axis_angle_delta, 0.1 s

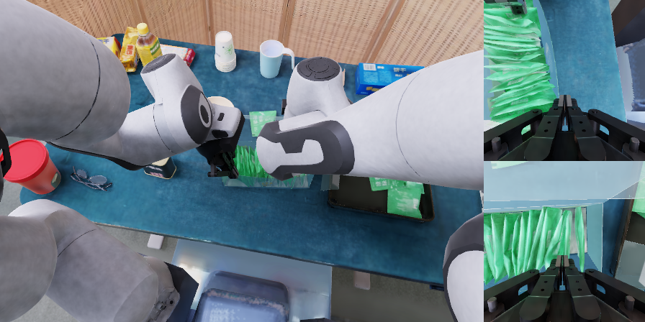R 386 -18 109, 0 -3 -100, 23 -97 3, 1. L 309 124 117, -8 -42 -91, -99 -6 12, 2. Camera -4 -3 810, 45 15 -88, 31 -95 0

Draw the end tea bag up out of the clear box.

right position: -0.3 1.4 -0.6; rotation: -0.20 -0.40 -0.89 1.1; gripper: 0.0
left position: 0.1 0.1 -0.7; rotation: 0.24 0.19 -0.95 0.9; gripper: 0.0
